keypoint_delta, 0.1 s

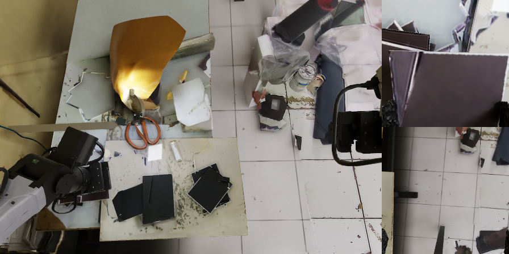R 309 494 211, -5 89 45, 100 2 5, 94. L -255 733 166, -2 98 19, 98 -2 20, 78. Camera 799, 0 92 40, 100 0 0

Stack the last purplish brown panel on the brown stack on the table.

R500500500 L461501500491502487510499503
